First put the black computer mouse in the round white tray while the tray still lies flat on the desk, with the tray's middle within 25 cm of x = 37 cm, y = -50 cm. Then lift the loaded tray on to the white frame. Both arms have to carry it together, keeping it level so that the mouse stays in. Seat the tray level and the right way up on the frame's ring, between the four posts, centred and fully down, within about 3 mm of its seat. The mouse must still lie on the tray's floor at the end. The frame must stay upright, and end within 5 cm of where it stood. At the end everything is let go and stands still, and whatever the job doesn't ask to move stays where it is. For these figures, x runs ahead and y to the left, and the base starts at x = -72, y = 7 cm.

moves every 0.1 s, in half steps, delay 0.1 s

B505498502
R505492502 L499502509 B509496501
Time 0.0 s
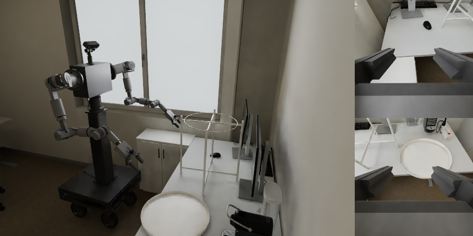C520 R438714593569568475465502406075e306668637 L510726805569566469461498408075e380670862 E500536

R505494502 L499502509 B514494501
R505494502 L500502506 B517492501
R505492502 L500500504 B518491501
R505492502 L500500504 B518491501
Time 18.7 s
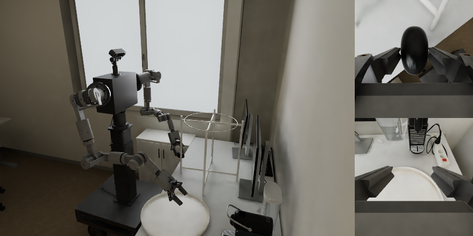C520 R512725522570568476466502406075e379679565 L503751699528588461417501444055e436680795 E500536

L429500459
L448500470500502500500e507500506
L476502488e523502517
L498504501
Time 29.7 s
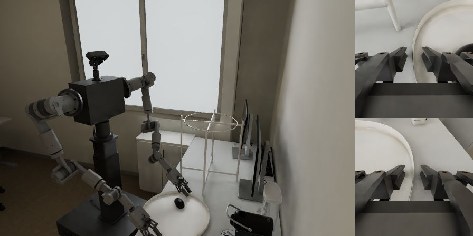C520 R474771497568565467457500410022e348679539 L521770592563571470456501410022e456673686 E500536

R500502500500500500488 L501502502500498500488
hold
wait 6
R500486500 L500486500
R500474500 L500474500
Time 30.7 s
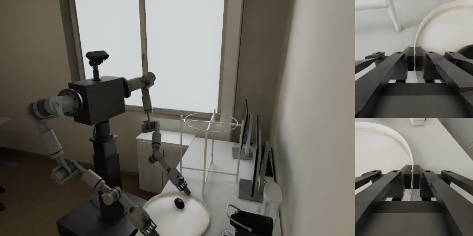C520 R474771496568566467456501410003e347680539 L521769593563572470457500410002e456673687 E500536

R498460501 L500462500
R498450501 L499452498
R497438499 L497438499e524502526
R496430500 L496430500e528502525
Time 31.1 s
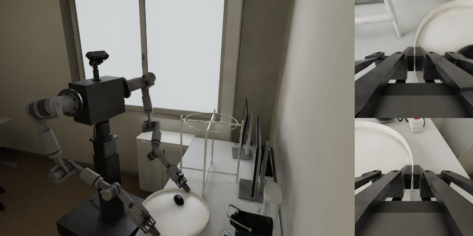C520 R473762495567566467456500410003e343680540 L520761593563572470457500410002e457674690 E500536

R494430501 L496430500
R493430499e479506487 L494430501
R493438499e483506478 L493438499
R496446498 L495448499
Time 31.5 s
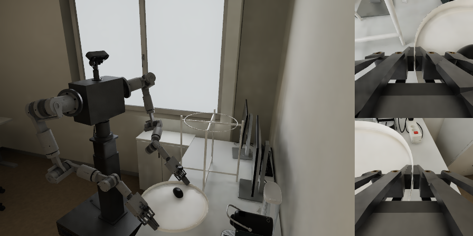C520 R472748496567566467456500410003e339681540 L519746593563572471457501410002e461674694 E500536

R499472498 L497472499e518496503
R500492500 L499492498e515496503
hold
hold
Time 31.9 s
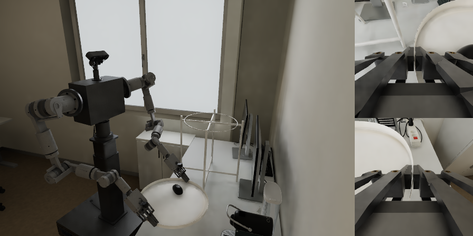C520 R472743495567566467456500410003e338681539 L518741593563572471457500410002e463674694 E500536

hold
R500480500 L497478499
R497460499 L494460501
R497442499 L491444500
R496432498500498500498e498504476 L489434501500498500498
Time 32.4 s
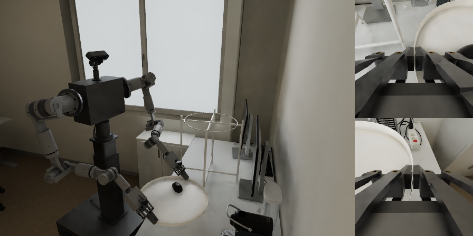C520 R471737495567566467456500410003e338681538 L517735593563572471457500410002e463674694 E500536

R496424498e502504467 L487422501e517490486
R497418495500496500498 L486418499500498500498e521488481
R498416497 L486416499500496500498
R498414497500496500498 L487416498
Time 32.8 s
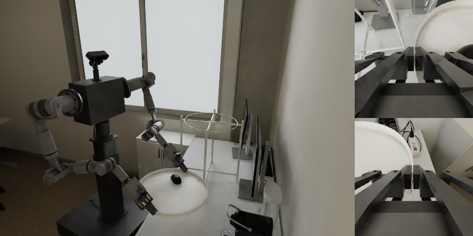C520 R471720495568566469458501409003e339681534 L515719594564572472459501409002e466672691 E500536

R500416496 L488416500500496500498
R501416495497496499497 L488414500
R502414496 L487414498497496499498e524474461
R502414496500496500497 L487416498e529470458
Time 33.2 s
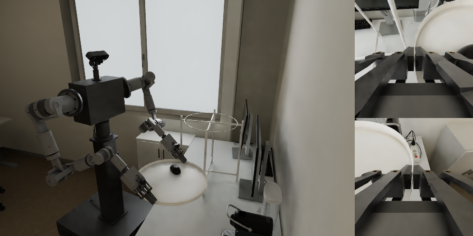C520 R471703495569566470460500408003e345680530 L513701594565572474462501408002e467669684 E500536

R504414495502496499497e549488465 L490414499500496500498
R504414495500496500497e555486464 L490412499
R505412493499496498497 L491412496497496499498
R509412495499494498497 L491414496497496499498e525454447
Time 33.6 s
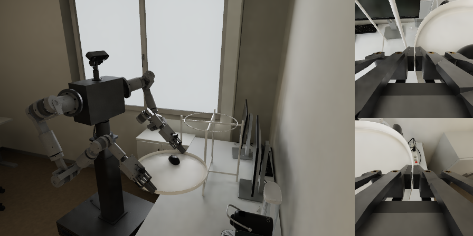C520 R471685494569566472463500407003e356678525 L511683594566572476464501407002e471662675 E500536

R510414494 L492414498500496500498e531446445
R512412493500496500497 L494412497500496500498
R512412493500494500497 L494412494499496498498
R514412492 L495414496499496498498
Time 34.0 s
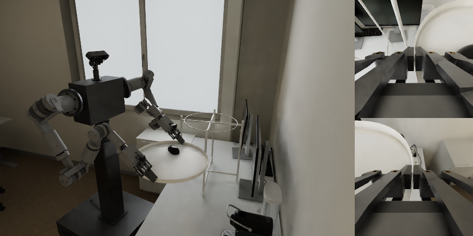C520 R473667493570567475466500406003e371671519 L509666594566572478467501405002e475652664 E500536

R517412493499494498497 L498414497500494500498e523432448
R518414492499494498497 L499414494e527426450
R524414489499494498497 L501414493500496500498
R525414488500494500497 L503416494497494499498
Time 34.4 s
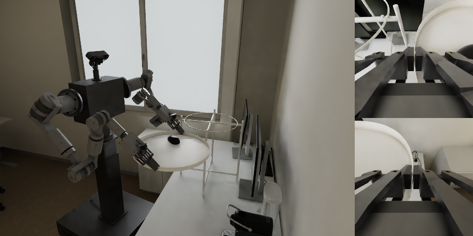C520 R477649491571566477469501405003e386660513 L509648594567572481471502404002e478639653 E500536

R530416488500492500497e561430461 L506418490497494499498
R536420486499492498497e554430462 L508420491500494500498e520420466
R546428480499492498497 L515428487500492500498e525420474
R553436476500492500497 L523434484499492498498
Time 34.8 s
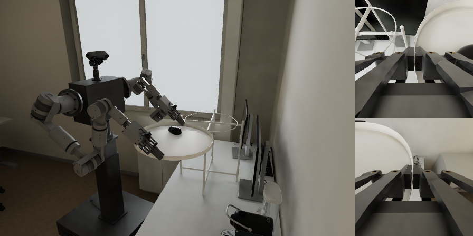C520 R484633487572566481474500403003e398647506 L510632592568572484476501403002e480625645 E500536

R562462476500492500497 L532462479500492500498
R567484473499492498497 L538486474500494500498
R560506475501494497498 L535508477500496500498e527480510
R549518481502494499498 L531520482500496500498e529488514
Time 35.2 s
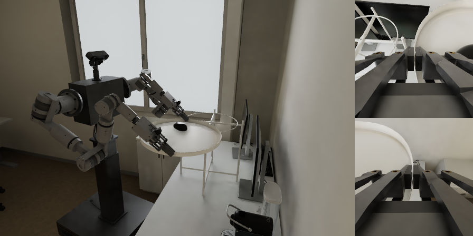C520 R496627482573566485479500402003e404638503 L517626588569572488482501402002e483616643 E500536

R534520487 L525520488
R523518492 L517518490
R511510496 L509510495
R504502500 L503504498e509494504
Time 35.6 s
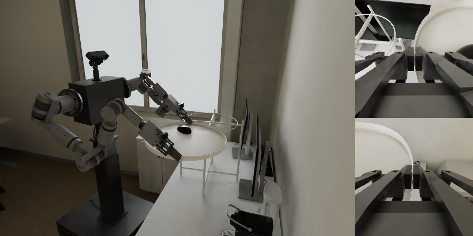C520 R503631479574566486481501402003e404638502 L521629585569572489483500401002e486615645 E500536

Le508492502
hold
hold
hold
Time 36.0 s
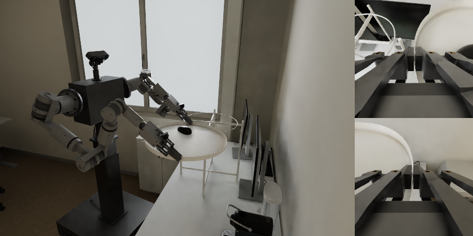C520 R503631479574566486481501402003e404638503 L522630585569572489483501401002e488614646 E500536

B501503506
B502508511
B502513516
B503517519
B503519521
B503519522
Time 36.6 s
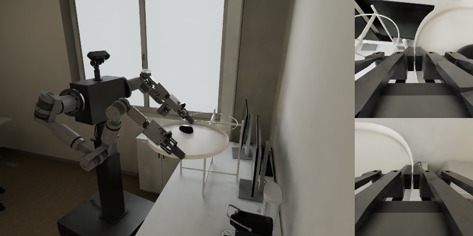C520 R508631484574566488483501401003e408638505 L524629591569572490485501401002e489614650 E500536

B503519522
B503519521
B503519521
B503519521
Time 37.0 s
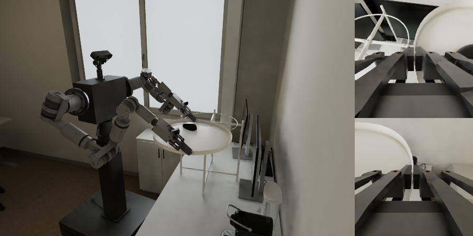C520 R517631493574566491487501401003e416638511 L529630601569572493489501401002e491614659 E500536

B502519522
B502519522
B503519522
B503519522
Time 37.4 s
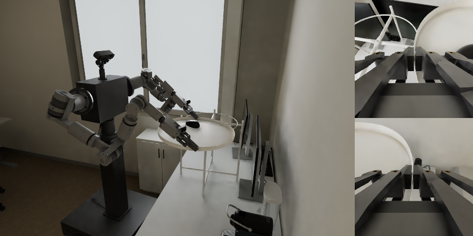C520 R525631503575566494491501400003e423638517 L533630611569572495493501400002e493614668 E500536

B503519521
B503519521
B503519521
B503519521
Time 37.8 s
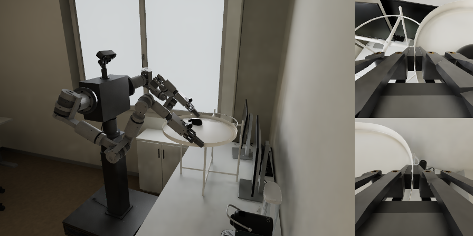C520 R533631514575566497495501400003e431638524 L537630622570572498497501400002e494614677 E500536

B503519522
B503519522
B503519522
B503519522
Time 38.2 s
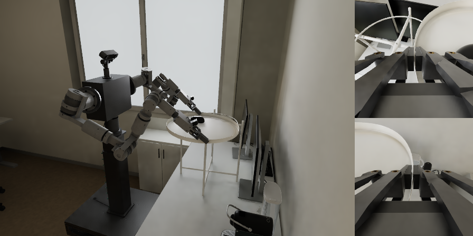C520 R540631524575566499499501400003e438638530 L540630632570572501500501400002e496614686 E500536

B503519522
B503519521
B503519521
B503519521
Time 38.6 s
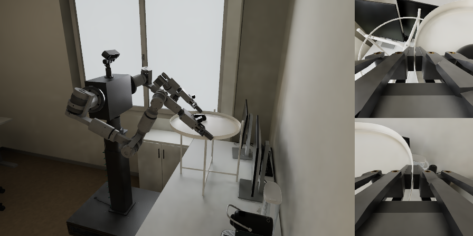C520 R547631535575566502503501400003e445638537 L543630643570572503504501400002e497614695 E500536

B503519521
B503519522
B503519522
B503519522
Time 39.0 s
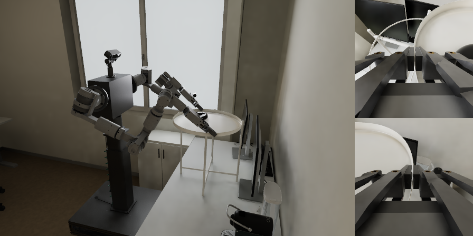C520 R553631546575566505506501400003e451638544 L545630654569572506508501400002e497614704 E500536

B503519522
B503518522
B503518521
B503518521
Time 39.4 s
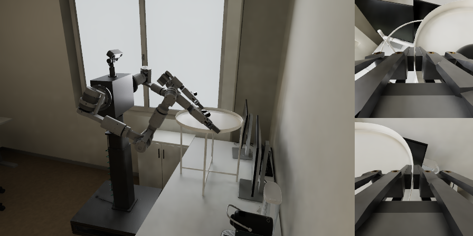C520 R560631557575566508510501401003e457638552 L547630665569572509512501401002e497614713 E500536

B503519521
B503519522
B503519522
B503519522
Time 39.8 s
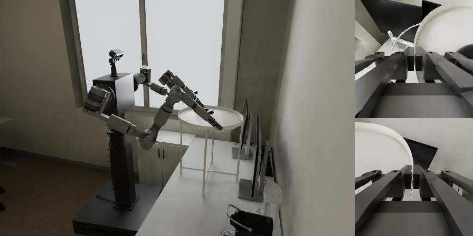C520 R565631569574566511514501401003e463638559 L549630675569572511515501401002e497614722 E500536

B503519522
B502519521
B502514516
B501510510
